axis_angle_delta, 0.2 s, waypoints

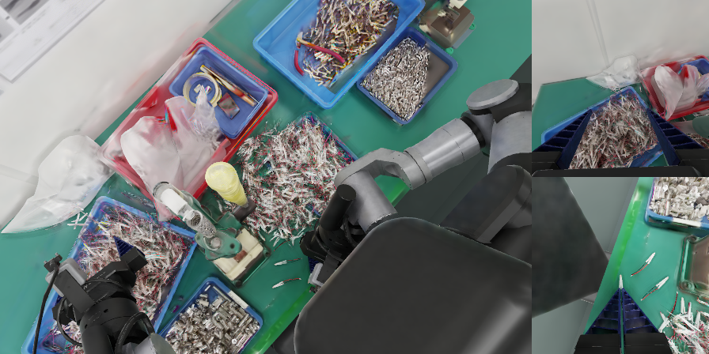R 98 -45 12, -18 56 -81, 95 31 0, 5. L 431 220 216, 78 -12 -61, -17 -99 -2, 103. Camera 197 8 1007, 13 -14 -98, -74 -67 0

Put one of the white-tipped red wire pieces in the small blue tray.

right position: 0.1 -0.3 1.4; gripper: 0.0
